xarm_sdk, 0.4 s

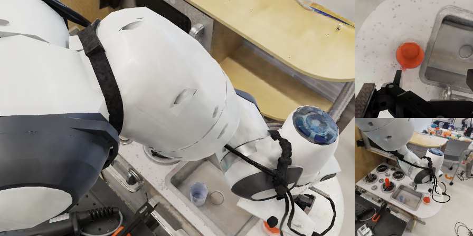R 582 -274 124, 1 0 -100, -31 95 0, 87. Camera 238 -348 898, 37 41 -83, 74 -67 0
arm.set_servo_cartesian([582.4, -273.5, 123.8, 180.0, 0.4, -161.9])
arm.set_gripper_position(847)

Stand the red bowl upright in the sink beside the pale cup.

arm.set_servo_cartesian([593.9, -298.8, 105.0, 179.9, 0.3, -159.5])
arm.set_gripper_position(850)
